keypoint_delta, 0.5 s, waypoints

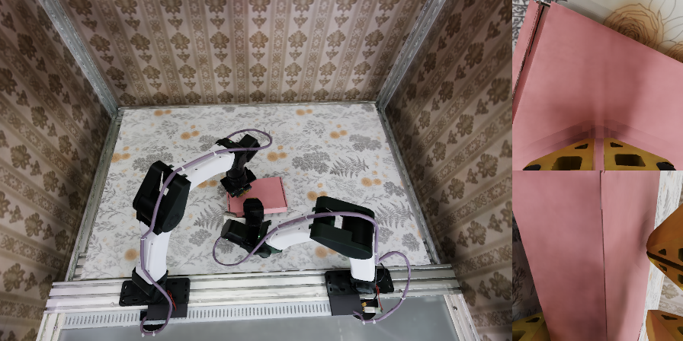R -2 897 392, -6 53 84, -3 -84 53, 50. L -36 883 447, 12 99 -2, 83 -9 55, 0. Camera 935, 1 86 52, 100 -1 0

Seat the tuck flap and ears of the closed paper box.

R500499500500508492497503500 L498507498501500502501500502
